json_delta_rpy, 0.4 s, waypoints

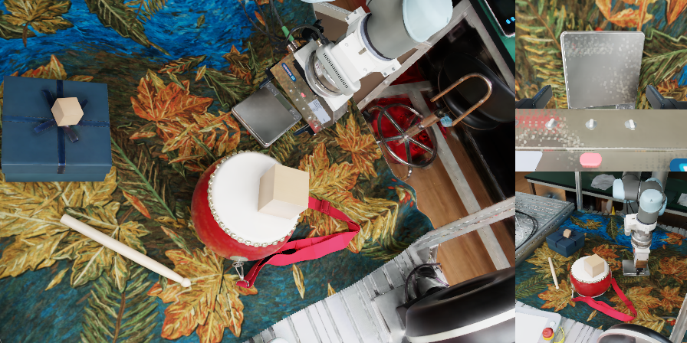R 473 169 53, -16 -7 -98, -91 -38 17, 109. Camera 800 -370 761, -25 51 -83, 38 84 40

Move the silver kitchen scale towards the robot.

{"arm": {"position": {"x": -1.1, "y": 0.3, "z": -21.8}, "rotation": {"roll": 0.2, "pitch": 0.0, "yaw": 0.0}, "grip": 1.00}}
